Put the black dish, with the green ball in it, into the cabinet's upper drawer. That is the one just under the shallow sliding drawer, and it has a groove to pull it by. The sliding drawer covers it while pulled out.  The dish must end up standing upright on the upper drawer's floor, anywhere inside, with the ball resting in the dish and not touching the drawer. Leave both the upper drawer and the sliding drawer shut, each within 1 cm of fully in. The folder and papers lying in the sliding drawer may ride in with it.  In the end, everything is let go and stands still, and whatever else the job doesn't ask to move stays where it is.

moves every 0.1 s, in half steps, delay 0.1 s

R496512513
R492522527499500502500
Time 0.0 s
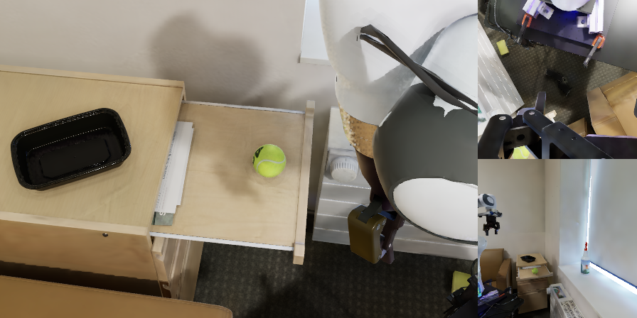C554 R547643326527596497438515423090e630574267

R483546555501500504500
R476566583502502507500
R471590612502502507500
R467606632500500508500
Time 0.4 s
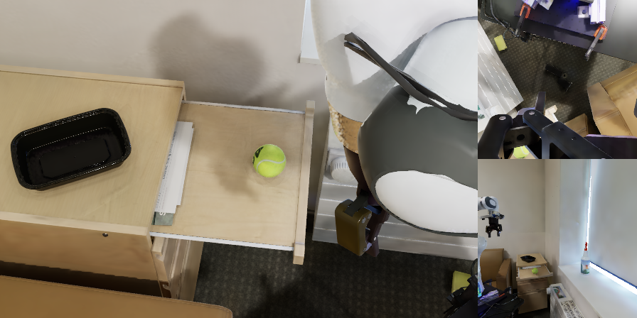C554 R544649332524597497436514424090e627572270

R463616644500500508500
R460620647500498508500
R458620648500498508500
R456618648500498508500
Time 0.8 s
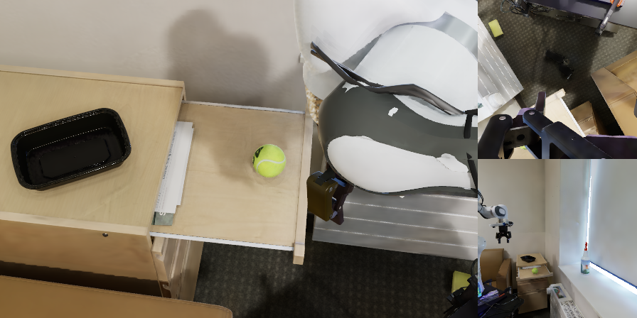C554 R539666352518598498435511425090e616567281

R456618648500498508500
R453616651500498508500
R452616655500498508500
R451616657500498508500
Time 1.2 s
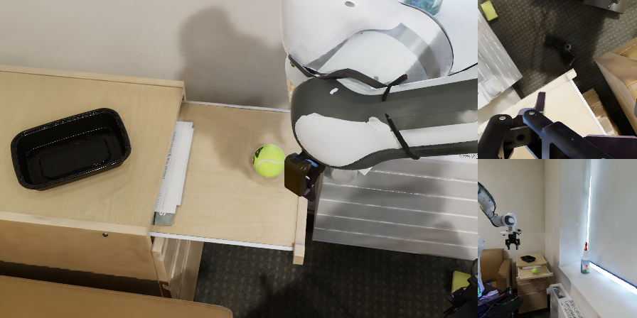C554 R533684371513599498433507426090e601564298

R450618658501498509500
R449620658501498509500
R449622658501498509500
R448622660501498509500
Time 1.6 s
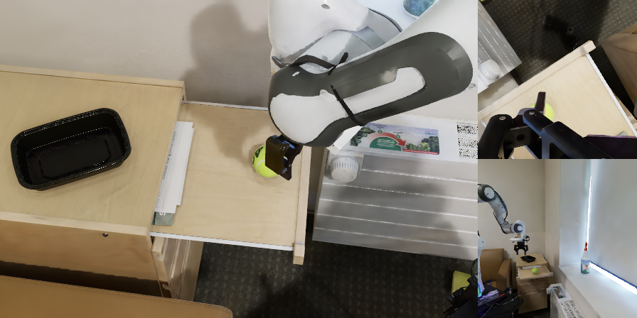C554 R527701391508600498432504427090e588569318

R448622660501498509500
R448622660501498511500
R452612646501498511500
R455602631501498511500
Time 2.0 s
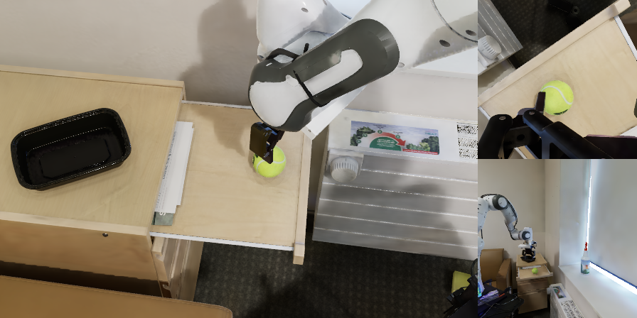C554 R521718411504600499432502427090e577580337

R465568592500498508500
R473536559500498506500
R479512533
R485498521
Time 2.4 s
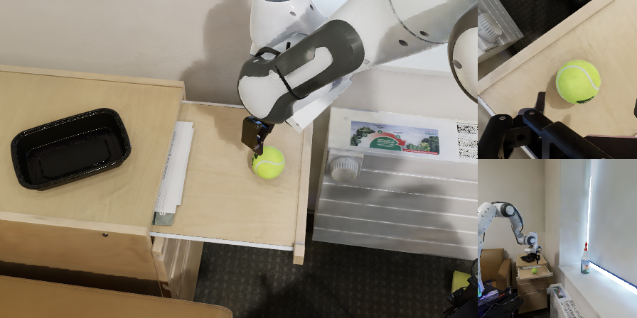C554 R517729423501600499431500427090e572591348

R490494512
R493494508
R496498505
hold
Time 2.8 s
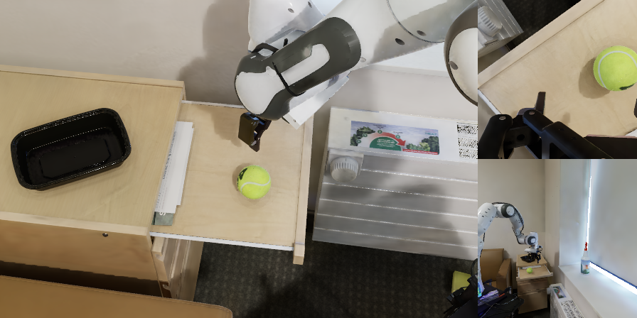C554 R516728425500600499432500427090e572591349

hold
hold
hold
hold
